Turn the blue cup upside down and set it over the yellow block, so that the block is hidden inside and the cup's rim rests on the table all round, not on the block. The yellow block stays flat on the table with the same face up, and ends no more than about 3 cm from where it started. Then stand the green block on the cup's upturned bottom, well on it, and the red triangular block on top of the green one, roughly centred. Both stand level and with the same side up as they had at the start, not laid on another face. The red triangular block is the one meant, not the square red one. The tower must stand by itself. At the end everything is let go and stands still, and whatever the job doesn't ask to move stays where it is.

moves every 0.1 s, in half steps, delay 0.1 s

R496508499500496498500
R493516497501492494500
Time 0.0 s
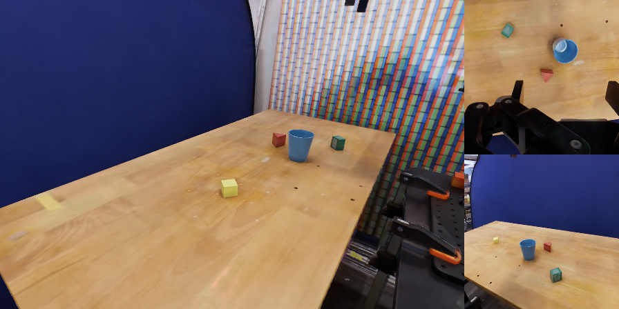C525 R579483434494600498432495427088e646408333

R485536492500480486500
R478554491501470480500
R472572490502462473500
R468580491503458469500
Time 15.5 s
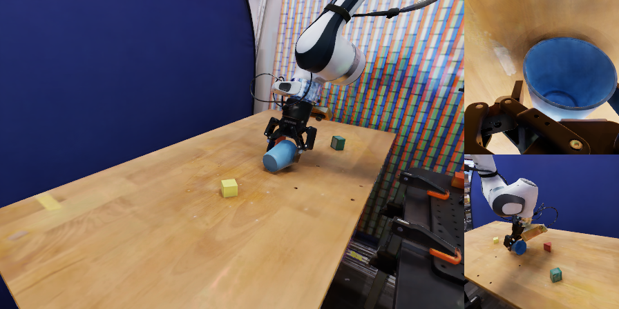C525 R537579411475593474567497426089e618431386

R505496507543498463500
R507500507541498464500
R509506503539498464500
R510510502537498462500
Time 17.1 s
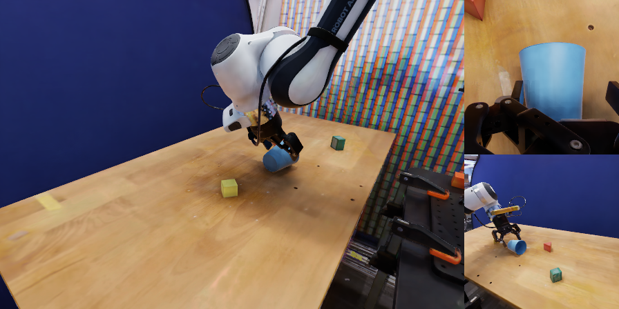C525 R539574410549576542565500424089e582435351

R495540523515492482500
R497536521508494489500
R499534520505494491500
R500532516505494493500
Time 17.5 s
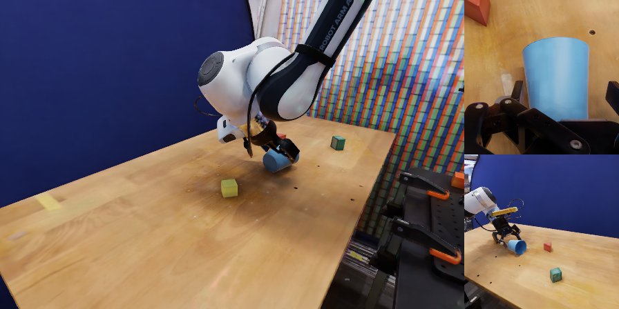C525 R539575411554569547565500424089e577440349

R500532514503492493500
R501532508501494494500
R501526504
R498516500
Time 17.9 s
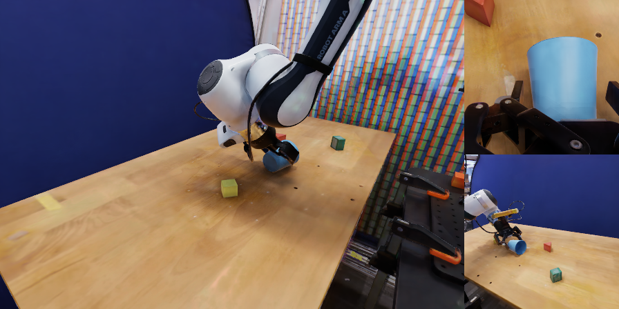C525 R539577413555567550567500426089e575442349

R496506499
R496498499
R497496496
R502496498
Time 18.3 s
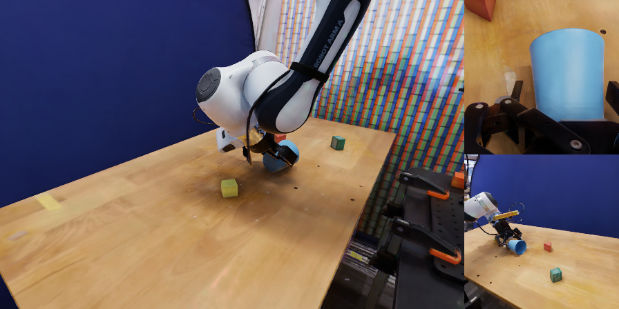C525 R538579413555566550568499426089e574444349

R504496497
R504496497
R504496497
R504496497
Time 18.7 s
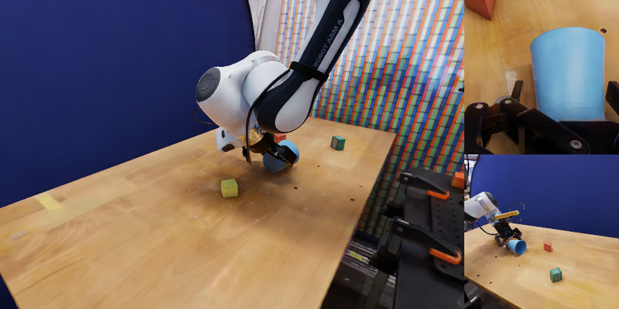C525 R538579413555567550568499426089e574444350

R504494497
R504496497
R504496497
R506498497
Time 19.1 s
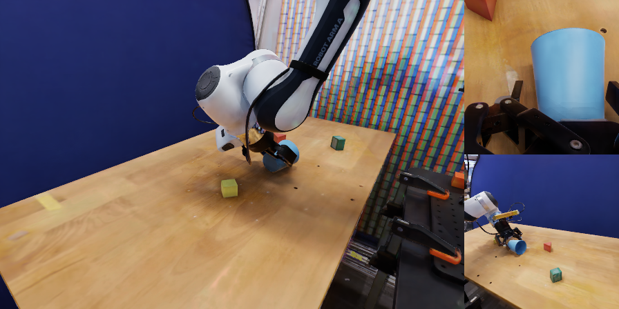C525 R538579413555567550568499426089e574444350

R506500497
R504500499
hold
hold
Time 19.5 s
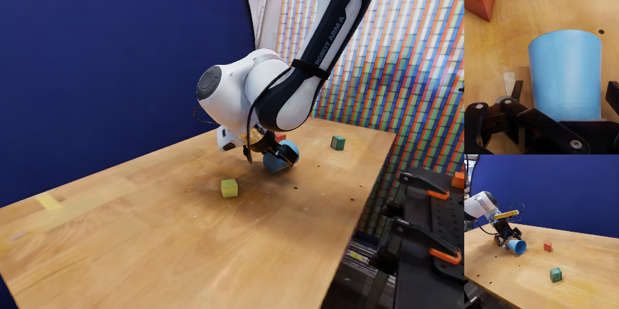C525 R539579413555567550567499426089e574443350

hold
hold
R498500500500500502460
R498500500500500502460
R498500500500500502460
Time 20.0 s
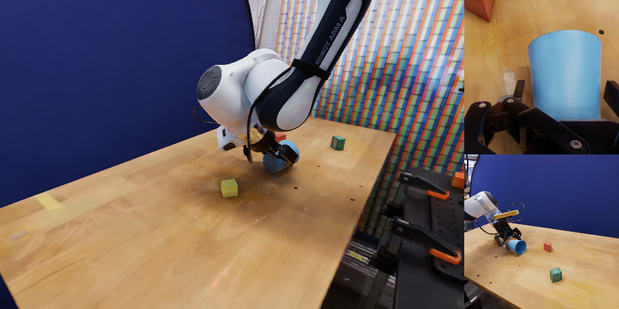C525 R539579413555567550568499426081e575443350

R500502500500500500460
R500502500500500500460
R500502500500500500460
R498502500500500500460
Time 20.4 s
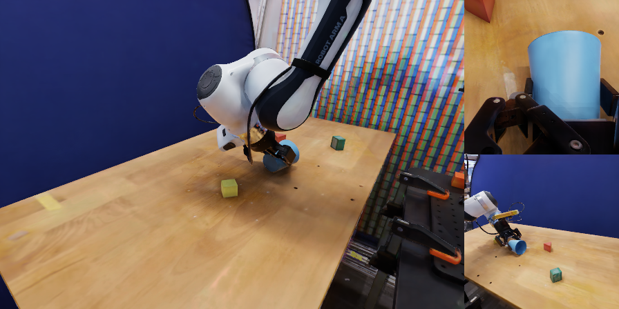C525 R539579413555567550568499426069e575443350

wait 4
R496494499499500504490
R495484497495500507490
R489464492488500516490
R485446484479500523490
R482442472470500531490
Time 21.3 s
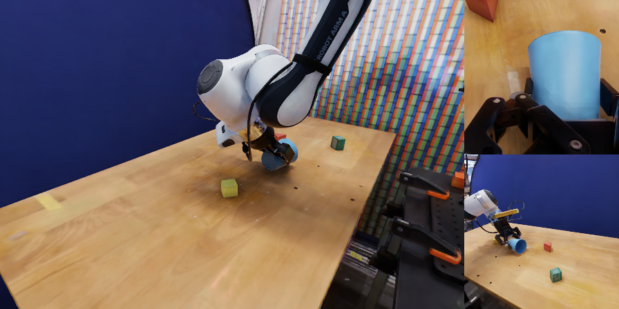C525 R538578413553569550568500426069e575442350

R478442463463500534490
R474456451459500536490
R472468446457500539490
R467478442457498539490
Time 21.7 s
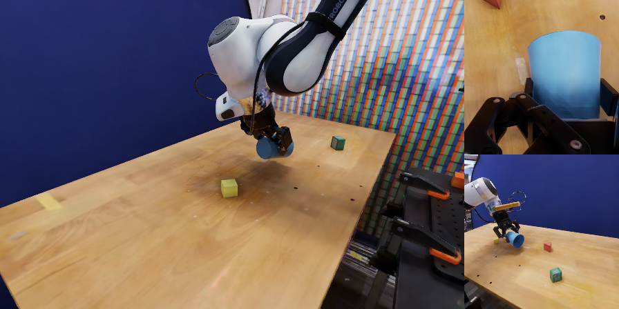C525 R532569409539584538567502426069e586431352

R465484441458498541490
R463484443458498541490
R463484445460498540490
R462482447460498540490
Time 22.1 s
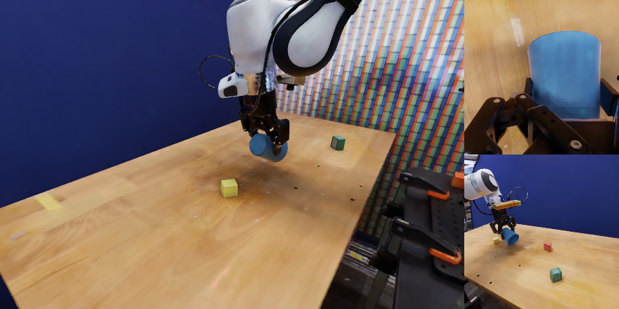C525 R526567402520596520567501425069e593426355

R462480449462496540490
R460480449462496542490
R458478452462496542490
R459478454464498542490
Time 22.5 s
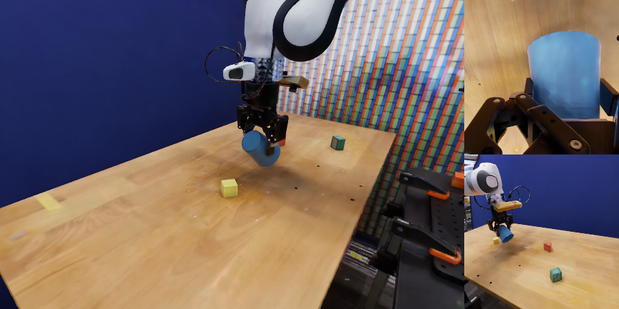C525 R519565394500600500567500425069e599423358

R459478456464498542490
R457480456466498542490
R457480458466498544490
R455482458466498544490
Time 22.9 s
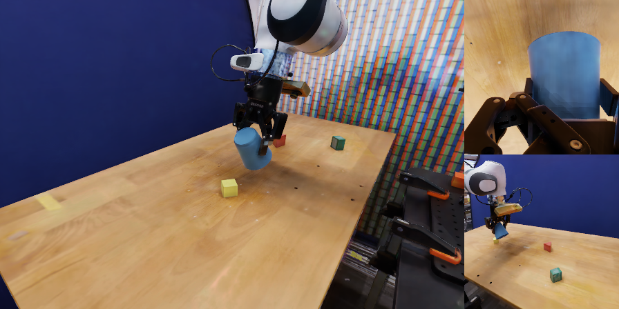C525 R513562386480596481566499425069e604422362

R452486461466498544490
R450496465466498544490
R451504469467500539490
R456508476474500532490
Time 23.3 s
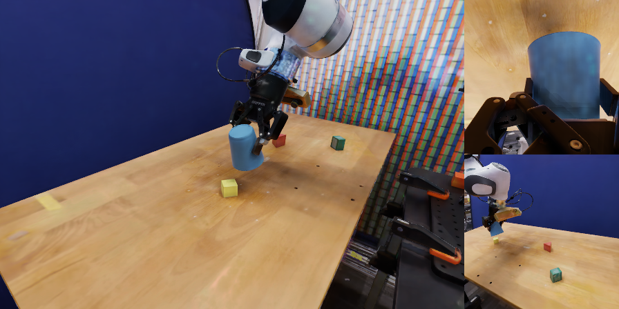C525 R508559380462586465567499426069e607423368

R459512482476500530490
R457512486480500527490
R460512490482500525490
R460510492483500523490
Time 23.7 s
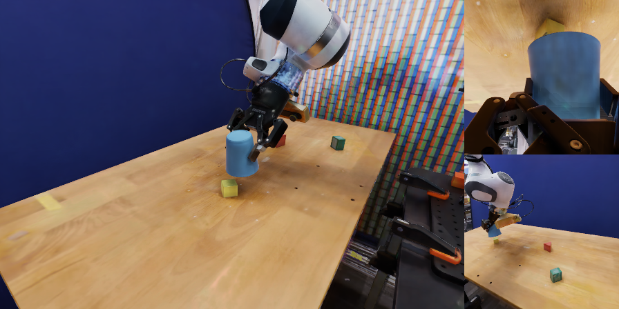C525 R505561376453577457567499426069e609427375

R463508495485502520490
R465506495485502520490
R467508495485502520490
R469504497486502516490
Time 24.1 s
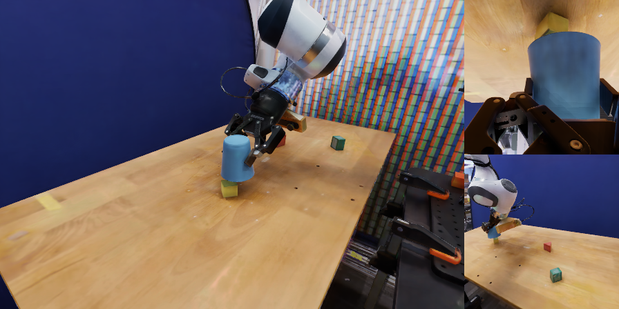C525 R503563374448571452567500426069e609431381

R474502500490500514490
R474498502492500511490
R476494502494500511490
R478492501493500509490
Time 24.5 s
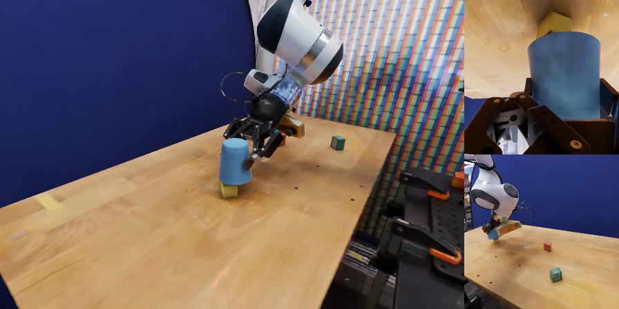C525 R502564374446568451567499426069e610433384

R480492503495502509490
R484494504495502507490
R490498503
hold
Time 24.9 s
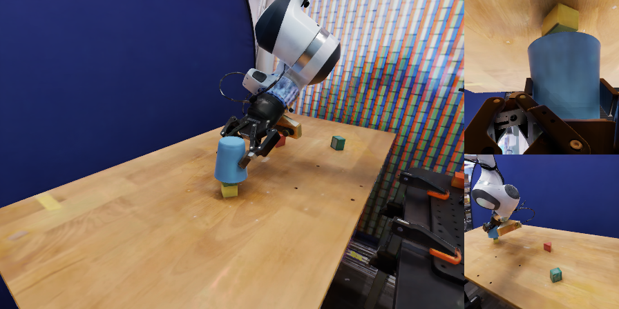C525 R500563374444565450567500426069e609434385

hold
hold
hold
hold
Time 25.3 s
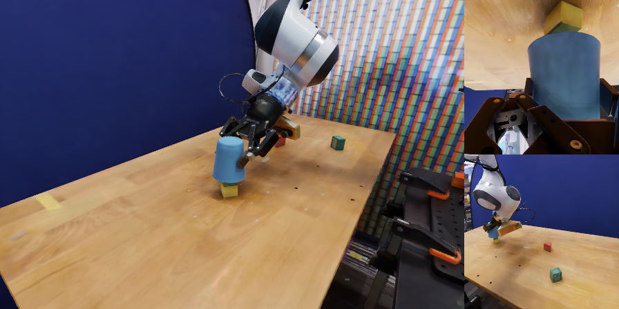C525 R499563374443564449567500426069e609435386

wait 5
R504506499
R504512499
R504526499
R502540500
R502538498
R498542498
R492542503
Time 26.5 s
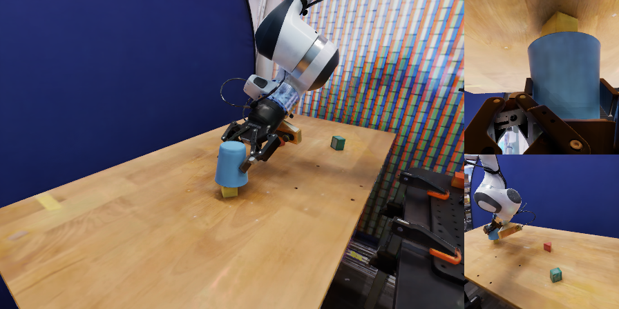C525 R501566374443564448567499426069e609437387

R491540505
R491538505
R491536505
R491534505
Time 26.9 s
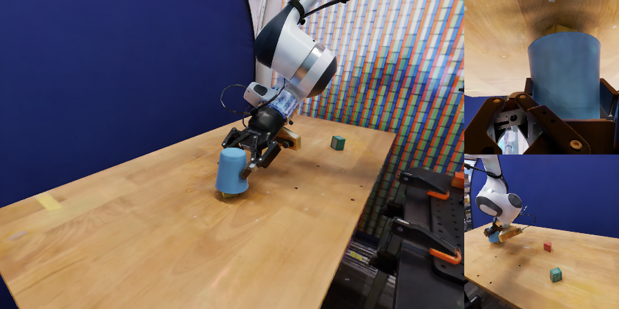C525 R501570374443563447567499426069e608440390

R491534505
R491530505
R491528505
R493524505506502499490
